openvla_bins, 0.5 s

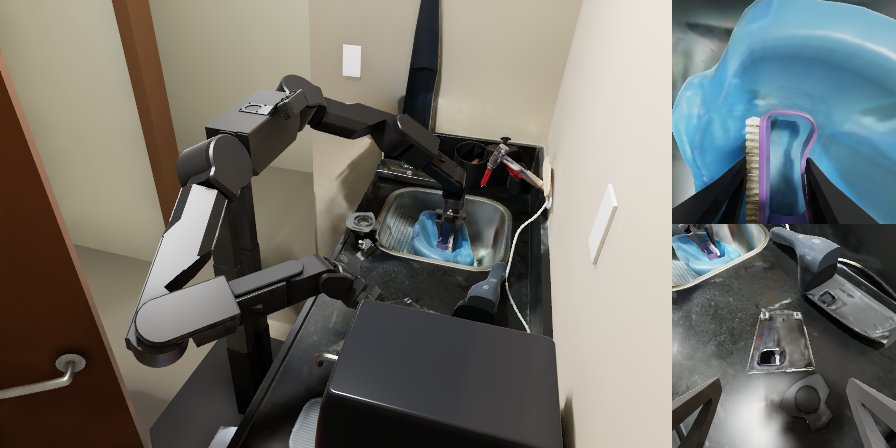R 74 151 1124, 65 30 70, 53 48 -70, 99. L 384 48 1727, -11 97 23, -95 -17 27, 45. Base. Camera 959, 0 -83 -56

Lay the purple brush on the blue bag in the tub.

128 128 128 128 128 128 254 130 133 136 129 128 126 148 128 128 128
